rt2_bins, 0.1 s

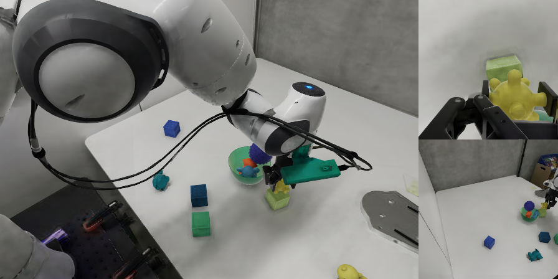R 625 -209 111, -1 0 -100, -82 57 1, 61. Camera 182 -400 725, 47 56 -68, 73 -68 -5

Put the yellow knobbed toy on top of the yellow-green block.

0 128 128 124 128 128 128 196
